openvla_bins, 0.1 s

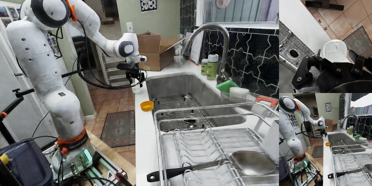R -22 -49 994, 12 89 44, -76 -20 61, 88. Camera 676, -13 -89 -44

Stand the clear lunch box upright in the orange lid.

128 128 128 128 128 128 255
